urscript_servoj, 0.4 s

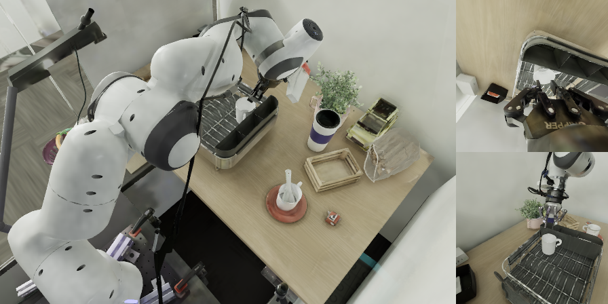R joints 4 40 -3 -77 27 109 -121, 705 119 394, -10 40 -91, -94 -34 -5, 33. Camera 134 -315 1168, 38 37 -85, 70 -72 0
servoj([0.0754, 0.7028, -0.0588, -1.3371, 0.4798, 1.8955, -2.1191])
rq_move(160)

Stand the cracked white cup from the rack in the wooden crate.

servoj([0.1201, 0.8003, -0.0656, -1.1589, 0.4086, 1.8026, -2.0690])
